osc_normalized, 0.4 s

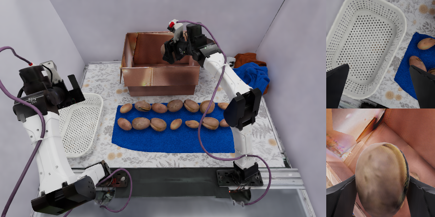R 529 7 279, 59 70 -40, 76 -65 -2, 63. L 249 410 304, 68 29 -68, 39 -92 0, 92. Camera -126 23 852, 51 2 -86, 0 -100 -2

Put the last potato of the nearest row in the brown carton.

[0.028, -0.020, -0.076, -0.005, 0.036, -0.035, 0.52, 0.000, 0.000, 0.000, 0.000, 0.000, 0.000, -1.00]
